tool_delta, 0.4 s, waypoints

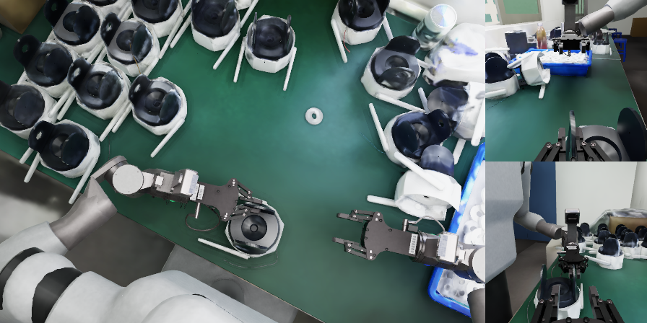R 186 783 39, -97 -1 23, 23 0 97, 38. L 28 854 88, 97 9 -22, -22 0 -97, 12. Camera 965, 0 98 21, 100 0 0

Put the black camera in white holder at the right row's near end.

R500500500500500500501 L507500500500500500488
